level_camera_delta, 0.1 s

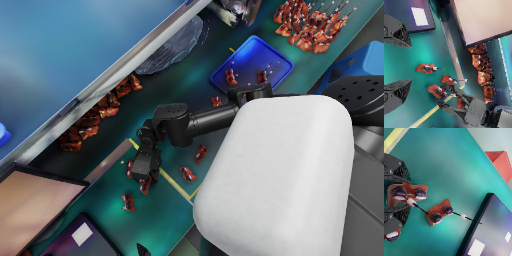R -178 818 10, -21 78 -59, -97 -12 19, 36. L -187 686 -188, -40 66 63, 88 10 46, 55. Camera 860, 0 96 26, 100 0 0

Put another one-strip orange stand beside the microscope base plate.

R502517497499500499485 L500500500500500500501
